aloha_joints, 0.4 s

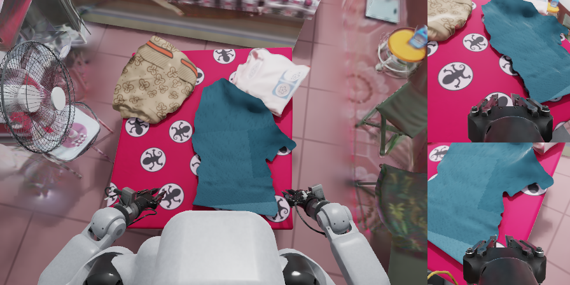R joints -119 36 55 122 46 -39 -15, 278 -317 88, 42 31 -85, 38 -91 -15, 18. L joints 113 -37 -40 -140 -56 41 -7, 268 182 145, 48 -39 -79, -42 -89 18, 26. Camera 79 -30 1277, 33 1 -94, 1 -100 0
[1.969, -0.646, -0.702, -2.437, -0.978, 0.722, -0.128, 0.30, -2.083, 0.636, 0.959, 2.128, 0.809, -0.682, -0.270, 0.21]

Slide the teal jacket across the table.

[1.663, -0.518, -0.337, -2.407, -1.185, 0.726, -0.348, 0.11, -1.989, 0.450, 0.792, 2.028, 0.955, -0.681, -0.206, 0.00]
